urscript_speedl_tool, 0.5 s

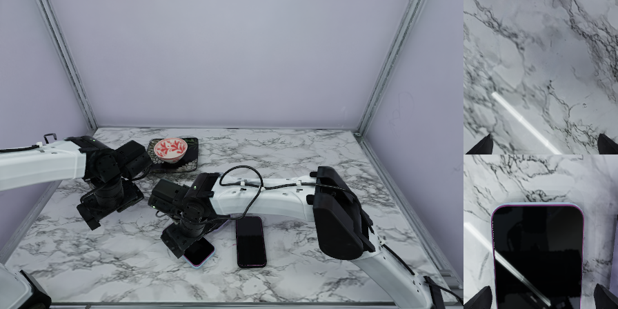R -109 614 382, -22 94 25, 68 -3 74, 84. L -300 555 417, -25 94 23, 69 1 72, 89. Camera 645, 1 65 76, 100 -1 0

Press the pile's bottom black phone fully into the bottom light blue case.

speedl(in_tool([0.015, 0.004, -0.058, -0.01, -0.02, 0.00]), a=5) # right
rq_move(22) # right
speedl(in_tool([0.000, 0.000, 0.000, 0.00, 0.00, 0.00]), a=5) # left
rq_move(13) # left
